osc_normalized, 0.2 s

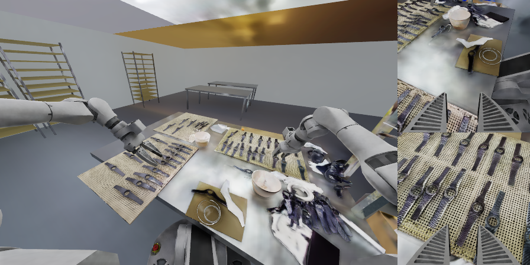R 506 -511 100, 45 -9 -89, -12 -99 4, 49. L 345 226 193, -5 -67 -74, -100 8 -1, 57. Base. Camera -120 25 613, 87 -1 -49, 1 -100 3

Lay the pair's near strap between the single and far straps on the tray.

[-0.052, 0.227, -0.011, -0.028, 0.108, 0.284, 0.17, 0.000, 0.000, 0.000, 0.000, 0.000, 0.000, 0.04, 0.000, 0.000, 0.000]
